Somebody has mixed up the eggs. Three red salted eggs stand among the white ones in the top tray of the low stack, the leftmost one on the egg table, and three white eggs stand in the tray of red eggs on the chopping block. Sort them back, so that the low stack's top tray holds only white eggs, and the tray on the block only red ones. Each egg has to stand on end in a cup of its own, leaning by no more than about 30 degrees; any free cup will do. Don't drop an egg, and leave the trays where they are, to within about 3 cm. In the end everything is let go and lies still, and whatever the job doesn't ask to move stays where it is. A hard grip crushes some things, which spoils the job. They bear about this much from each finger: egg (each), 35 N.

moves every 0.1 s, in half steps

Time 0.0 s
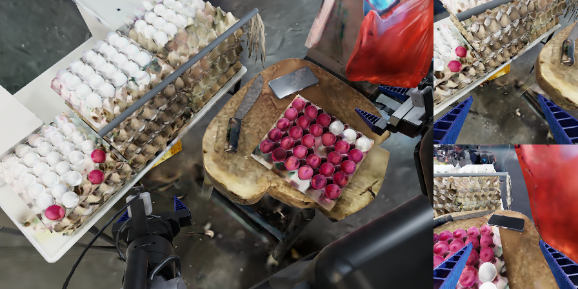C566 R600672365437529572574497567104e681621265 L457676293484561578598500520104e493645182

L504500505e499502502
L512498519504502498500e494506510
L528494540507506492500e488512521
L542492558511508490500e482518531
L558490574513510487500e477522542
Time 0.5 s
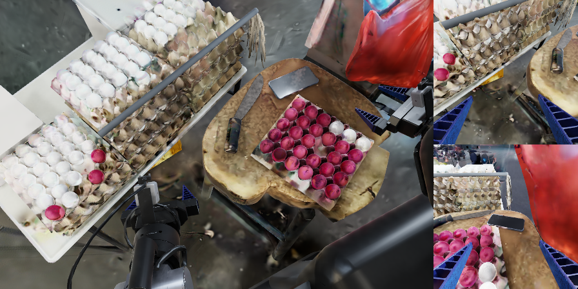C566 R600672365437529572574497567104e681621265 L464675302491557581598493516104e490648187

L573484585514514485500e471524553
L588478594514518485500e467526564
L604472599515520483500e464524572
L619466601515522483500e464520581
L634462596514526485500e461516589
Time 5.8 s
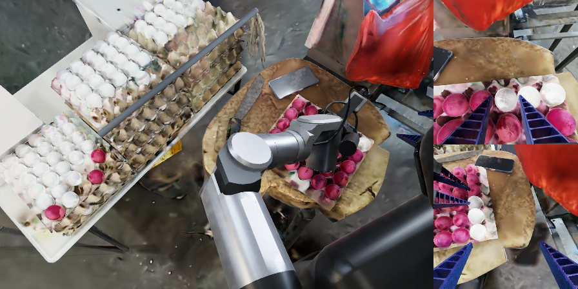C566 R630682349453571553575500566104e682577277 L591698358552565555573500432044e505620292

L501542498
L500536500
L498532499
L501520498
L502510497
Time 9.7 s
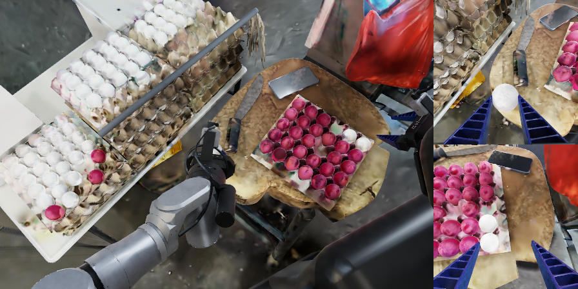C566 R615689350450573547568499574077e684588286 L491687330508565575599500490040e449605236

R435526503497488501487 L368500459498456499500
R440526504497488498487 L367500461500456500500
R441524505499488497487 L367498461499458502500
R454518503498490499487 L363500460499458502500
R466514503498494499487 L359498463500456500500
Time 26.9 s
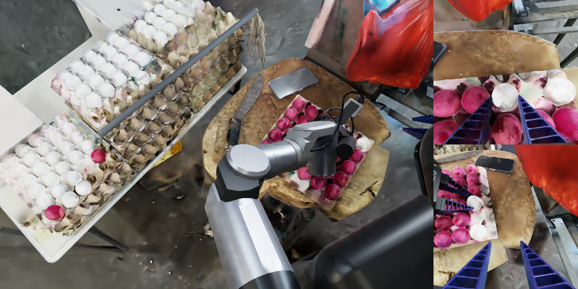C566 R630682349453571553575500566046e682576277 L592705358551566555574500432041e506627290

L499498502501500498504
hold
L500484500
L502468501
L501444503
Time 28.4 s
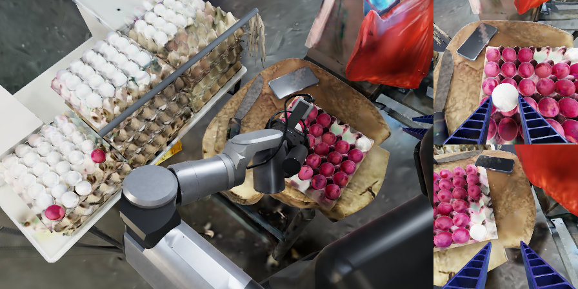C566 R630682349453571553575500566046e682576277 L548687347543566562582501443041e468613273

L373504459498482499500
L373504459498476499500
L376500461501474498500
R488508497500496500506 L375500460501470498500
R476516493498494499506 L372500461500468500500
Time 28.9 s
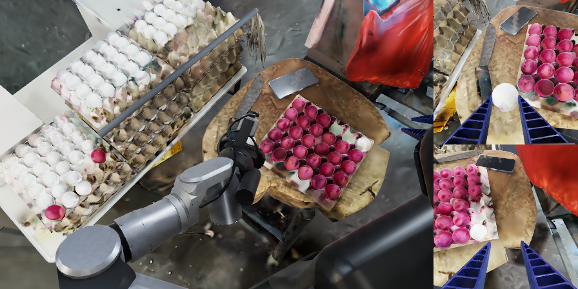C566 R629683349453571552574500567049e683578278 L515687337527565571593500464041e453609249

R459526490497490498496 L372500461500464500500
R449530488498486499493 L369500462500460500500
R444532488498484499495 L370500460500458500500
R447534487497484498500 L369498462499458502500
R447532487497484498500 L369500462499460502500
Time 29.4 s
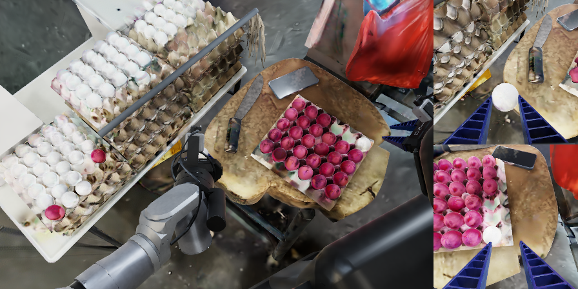C566 R617691346449573545566500575044e684587284 L481687328500566575600500500041e449604230

R447532487497486498500 L368498463500460500500
R457526491498488499500 L365500461500458500500
R466520491498490499500 L364498463501458503500
R484512495 L364500463501458503500
R494504499 L364498463501458503500
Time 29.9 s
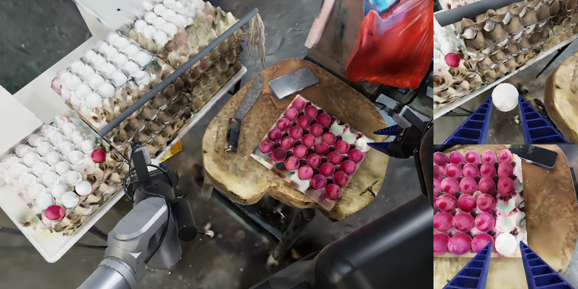C566 R609695344446574540560500580044e684594290 L448687318473566570593499537041e449599221

L360502470499458502500
L360506477499458502500
L364508494501460503500
L372512508501464503500
L394514518501470503500
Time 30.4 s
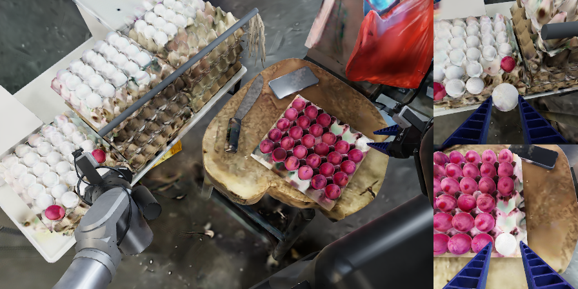C566 R609696344446574540560500580044e684594290 L415690316450566556575500566041e448601224

L412516522501476503500
L440514518500484500500
L456510516500490500500
L478504510
L492500502
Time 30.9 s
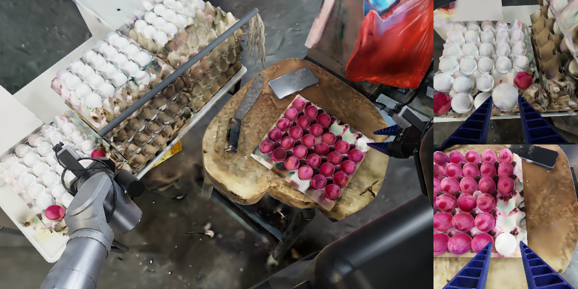C566 R609696344446574540559500580044e684594290 L404693320445566551567500574041e449606231

hold
hold
R500510500
R500520500
R501528498 L497514498
R501532498 L497526498
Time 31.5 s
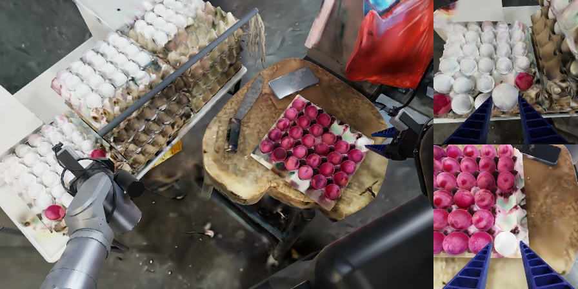C566 R609700344446575539559500581044e684598290 L403694320444565551567500574041e449607232

R500532500 L500548496
R500530500 L500558496
R498524499 L501558494
R498520499 L500550496
R499510502 L499538497
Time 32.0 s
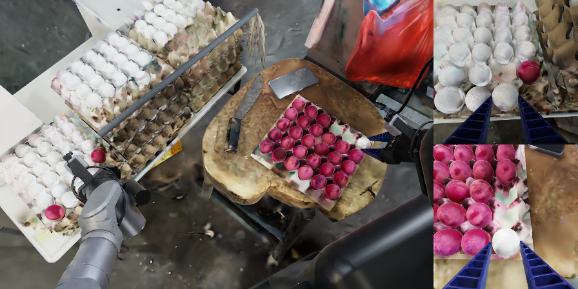C566 R609706344446575539559500580044e684604290 L404706319445566551568500574041e451615234

R499504502 L500526500
R497500501502500501494 L498514499
R498500499502500501494 L500506500
R498494499499502502487 L500502500500500500514
R498488499499502502494 L500502500500500500505
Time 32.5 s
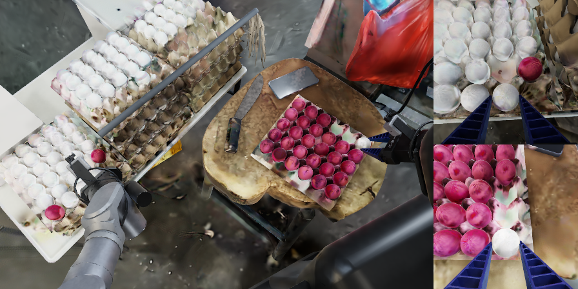C566 R609706344446574540560500580042e684604289 L404709320445566551568499574046e451617235

R499490502500500500494
R500496500500500500494 L496502495
R500498500500500500504 L498502496
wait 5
R499486502 L498488499
R499474502 L498474499
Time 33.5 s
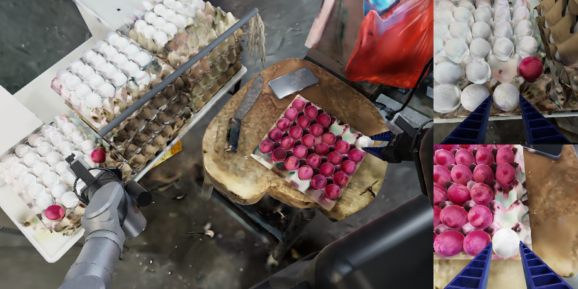C566 R609703344446574540560500580042e684601290 L403708319444566550567500574045e451616235

R500454500 L499450506500504500500
R501440498 L504438516500508500500
R489434507 L509456540501522498500
R478436513 L509482555502532497500
R456462532 L500494556501534498500
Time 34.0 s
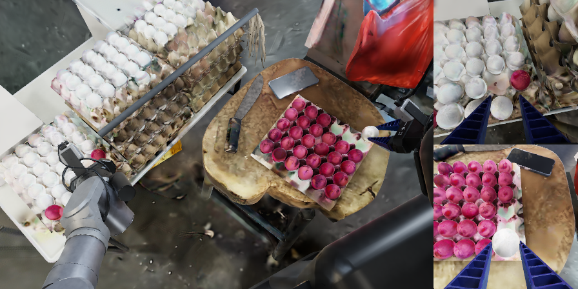C566 R606689346447575540560501580042e683590293 L403700325453567558578501562045e450609236

R436486548 L499496557499536497500
R432498552 L498494555499532497500
R441502549 L492490549502526501500
R458504535 L496492537501520503500
R469502526 L496494526499516502500
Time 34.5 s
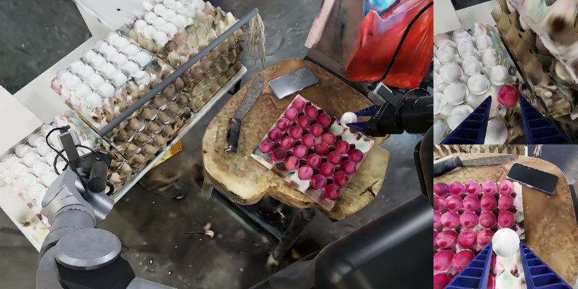C566 R592689357446575540560500580042e678596307 L402700335469568566590500543045e452605249

R484502511 L502494515500510500500
R494500506 L504496509
L507496509
L509496508
L509498508
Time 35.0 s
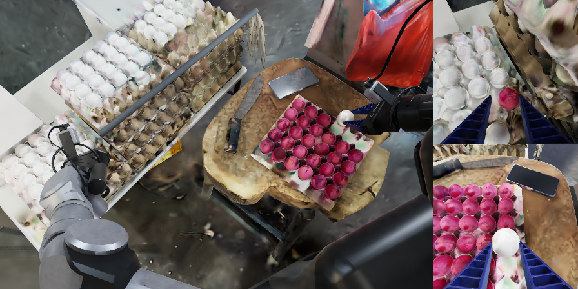C566 R591689358446574540560500580042e678598308 L401700335470568566591501541045e453605252

L509496508
L506498506
L505500503
hold
hold
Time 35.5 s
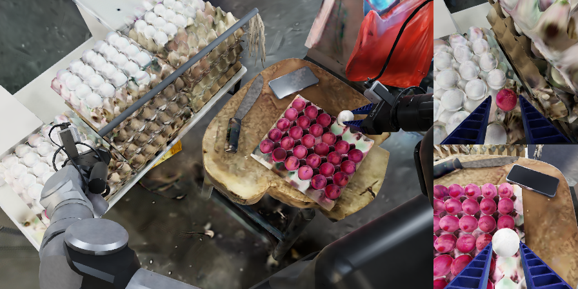C566 R591689358446574540560500580042e678599308 L402699336471568567592500540045e453605252

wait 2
R498512499
R498526499
R501544498
R502554501
R502554501
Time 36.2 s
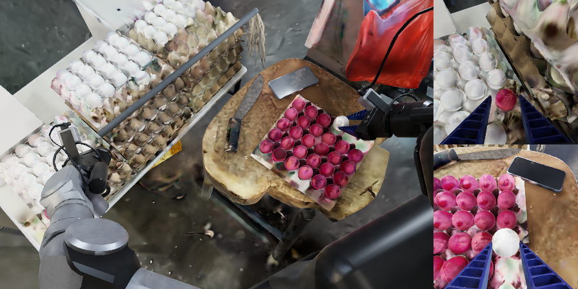C566 R591698358446574540559500580042e678608307 L402699336471568567592500540045e453605252

R502548501
R502536501
R500526500
R499512502
R500504500
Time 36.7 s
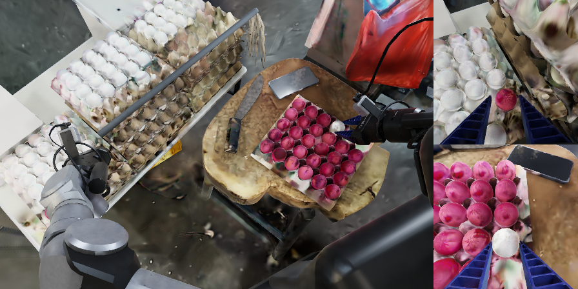C566 R591705358446575540560500580042e677615305 L402699336471568567592500540045e453605252

R500500500500500500514
hold
hold
R498500496500500500492
R498500496500500500494
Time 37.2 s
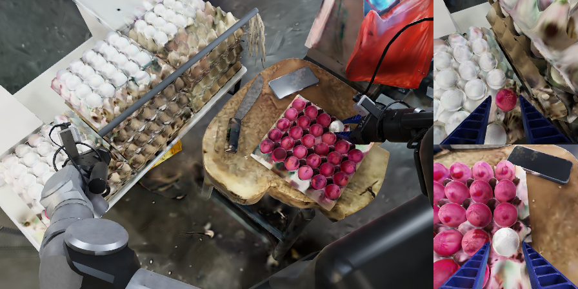C566 R591705358446574540560500580049e677615305 L402699336471568567592500540045e453605252

R499500497500500500495
hold
hold
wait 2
R499486502
R499472502
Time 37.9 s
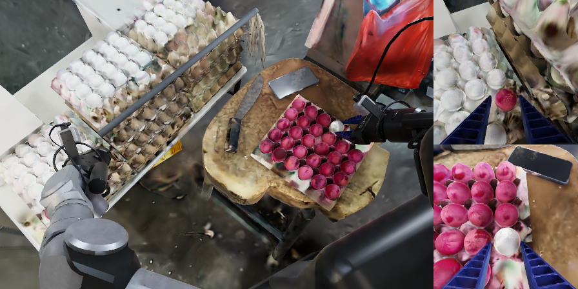C566 R591704358447575540560500580046e677615305 L402699336471568567592500540045e453605252

R494454494500500500506
R490444485500498500506
R465464458502496501496
R446490435500498500492
R440502425498498503495
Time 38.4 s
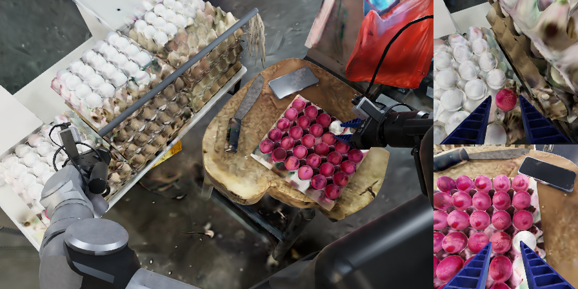C566 R584696349447575540559499581044e677615303 L402699336471568567592500540045e453605252

R444500434
R460502450
R469500465
R484500484
R492500493
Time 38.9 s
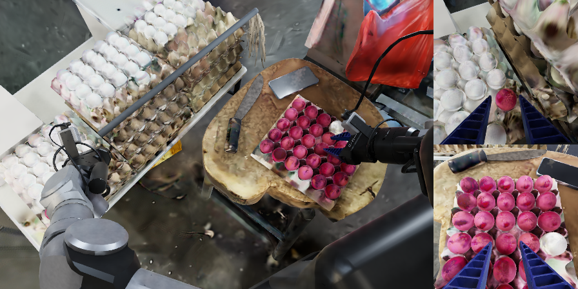C566 R576696340446574539559500581044e675627299 L402699336471568567592500540045e453605252

hold
hold
R498514499
R497528498
R499540497
R499542497
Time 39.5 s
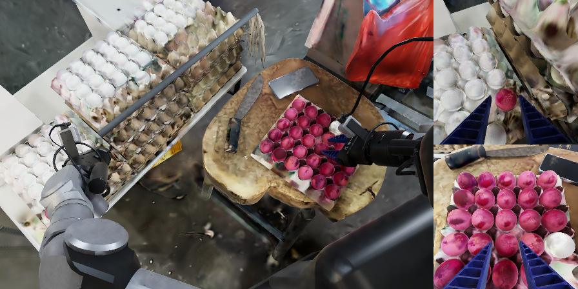C566 R576702340445574540559500581044e674630298 L402699336471568567592500540045e453605252

R502538497
R502534497
R502522497
R504512498
R504508498499500497494
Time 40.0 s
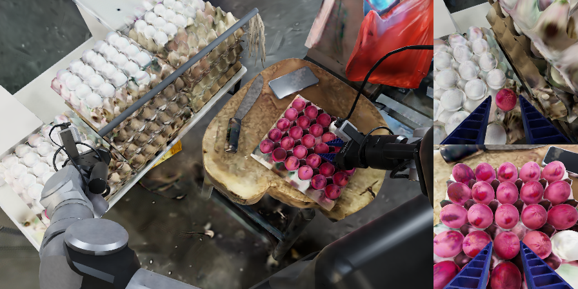C566 R576706340445573540558500581042e673633296 L402699336471568567592500540045e453605252

R504506498499500497494
R504506498498500499487
R502506497498500499487
R502506497498500499494
R500500500500500500494
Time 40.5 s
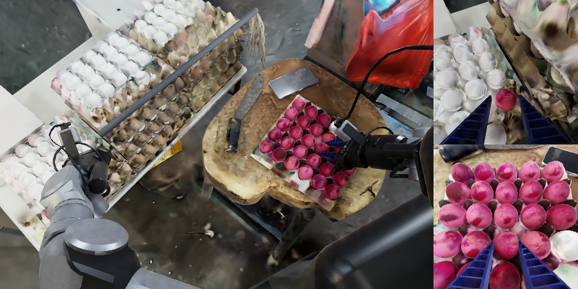C566 R576706340445574540558500581039e673633296 L402699336471568567592500540045e453605252

R500500500500500500494
R500500500500500500504
hold
R501498498
R502496497497500498500
R502496497
R499498497
hold
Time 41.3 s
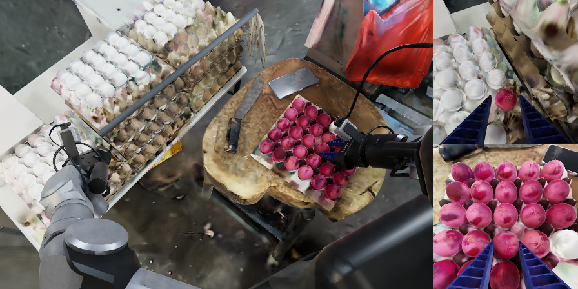C566 R576706340446575539559500581039e673632297 L402699336471568567592500540045e453605252

hold
R499484497
R499472497
R497450501
R498434503
R508428510
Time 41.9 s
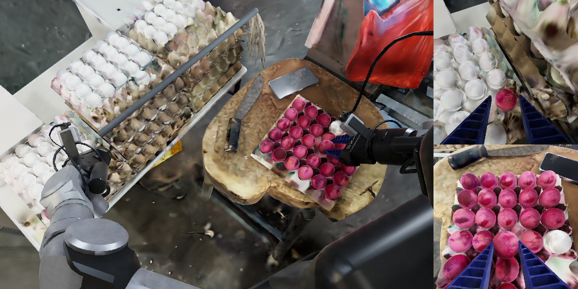C566 R577696339446575538559501581039e675625300 L402699336471568567592500540045e453605252

R520430510
R553458513500500496500
R580480515500502493500
R596496515500502493500
R598502512497502493500
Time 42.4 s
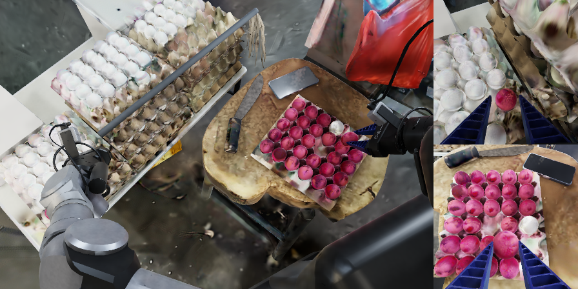C566 R593689342448577537559501581039e681599300 L402699336471568567592500540045e453605252

R592504513498502492500
R579504512497502493500
R557502513
R542500511
R519498507
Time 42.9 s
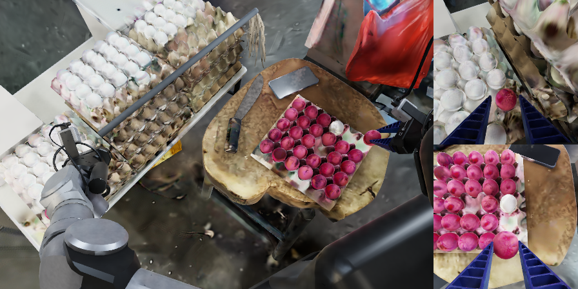C566 R608690343451580535560501580039e682585295 L402699336471568567592500540045e453605252

R507498504
R500498504
R500498504
R498498503
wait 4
R499512502 L500514500
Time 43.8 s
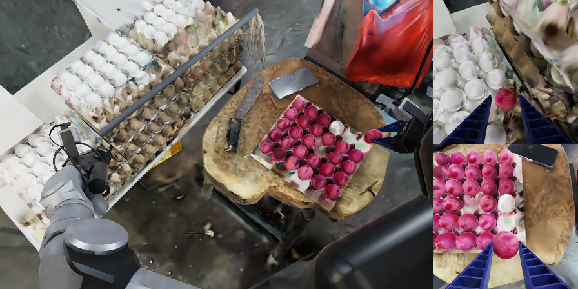C566 R609690344451580536560500580039e682586295 L402700336471568567592500540045e453605252

R499526502 L501526498
R501546503 L501536498
R500556504 L500536500
R502556501 L500532500
R500550500 L497526501
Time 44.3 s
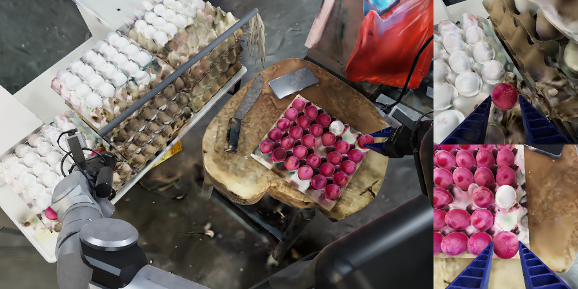C566 R608701345451580536560501580039e682595298 L403708336471568567592500540045e455613253

R500538500 L496514502
R500526500 L500508500
R502514501 L504506498500500500494e498508492
R502506501 L504506498500500500494e499508490
R501504498499500497514 L503500499498500499487
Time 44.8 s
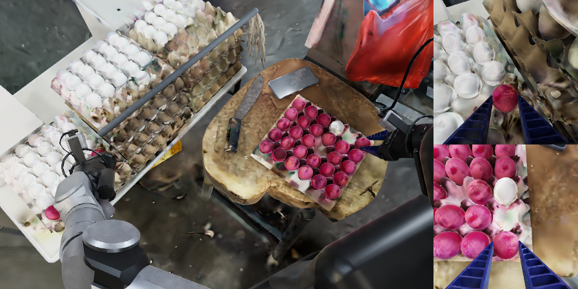C566 R608706345452580536560500580041e682600298 L402709336471568567592500540040e455615253

R501502498499500497505 L501492498498500499487
L500492500500500500487
L499496502502500501494
L499496502502498501494
L499496502501498498494
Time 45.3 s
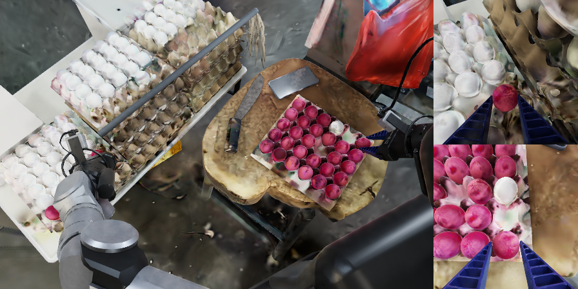C566 R608706345452580536560500580044e682601298 L403708336470568567592500540040e455614253

L499496502501500498504
hold
hold
hold
hold
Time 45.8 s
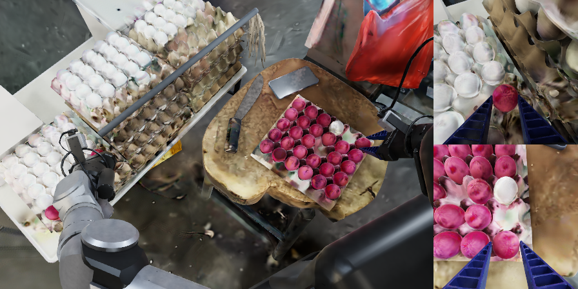C566 R608706345452580536560500580044e682600298 L403708336471568567592500540040e455613253

hold
R500488500 L500484500
R500474500 L500470500
R498452503 L497446501
R499438502 L499434497
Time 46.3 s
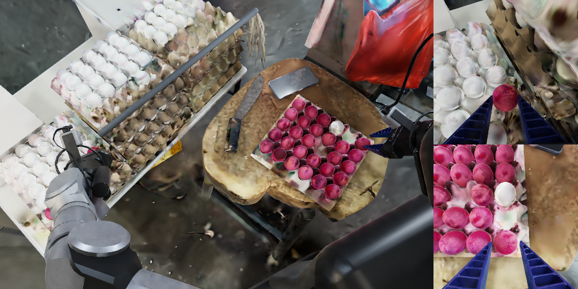C566 R609699344453581535560500580044e682593297 L402700336471568567591500540040e453606250

R511434504502504504500 L509430485500504500500
R525438508504508505500 L524438475500506500500
R556448515508514507500 L555460454500512500500
R575454519512520512500 L585476443501518498500
R582466519511522509500 L615492440500524496500
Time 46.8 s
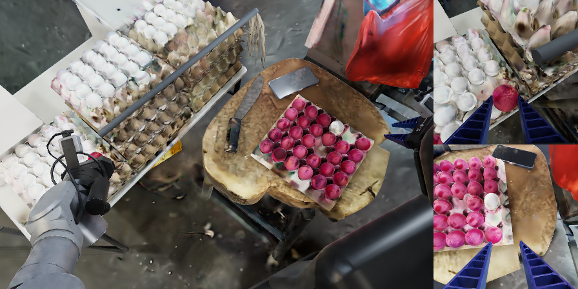C566 R620686347451575545568501573044e683580285 L413689325477568570595501531040e449594233

R571470517509520508500 L630492449499528497500
R552478515506514506500 L642496468499530497500
R539486509505510503500 L645498484501532498500
R519490507503506502500 L646500501502532497500
R508496502 L640500511499530497500
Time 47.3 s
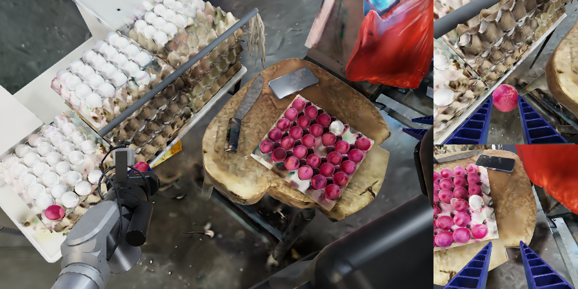C566 R630682349453571553575500566044e682576277 L447688319496568573600501504040e449593221

L641500521501532498500
R501498503 L645500526501532498500
R501498503 L643502525499532497500
R501498503 L643500525499532497500
L640500523500530500500
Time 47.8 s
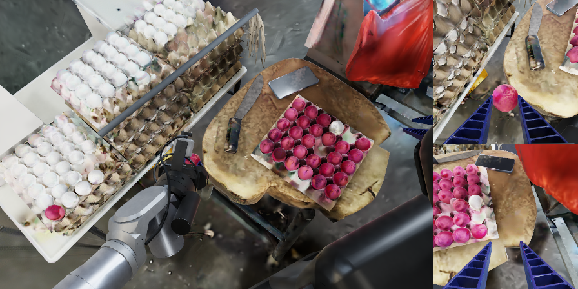C566 R630682349453571553575500566044e682576277 L482688325517568571597501477040e449597230

L643500522500532500500
L643500522501530498500
L640500523501528498500
L641500521500526500500e523522590
L638500522498524499500e533522597
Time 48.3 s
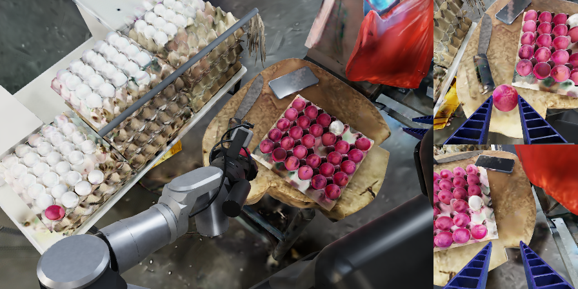C566 R630682349453571553575500566044e682576277 L518689331534568565589500454040e453604250

L638500522500522500500
L635500524500518500500
L637498523501514498500
L635498524501512498500
L629500521500510500500
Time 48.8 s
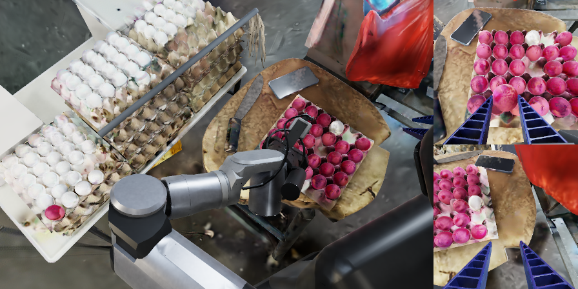C566 R630682349453571553575500566044e682576277 L553689336543568559581500442040e467613272

L624498523502508501500
L605498518502506501500
L586500516500504500500
L557500513
L541498510500502500500
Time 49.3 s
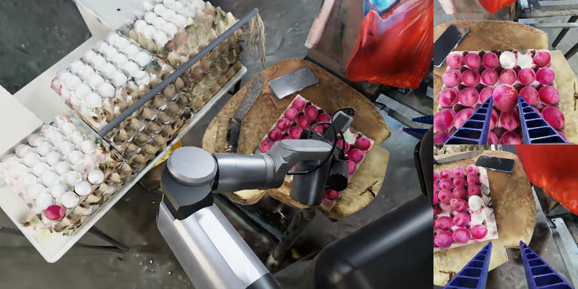C566 R630682349453571553575500566044e682576277 L575690339545568557578500438040e483617285

L520498505
L508498502
hold
hold
L502514501
L503528502
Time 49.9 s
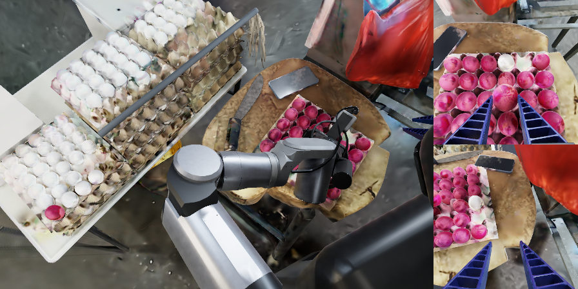C566 R630682349453571553575500566044e682576277 L576691340545568558578500438040e486619286

L504548498
L504558498
L502560497
L501552498
L501540498
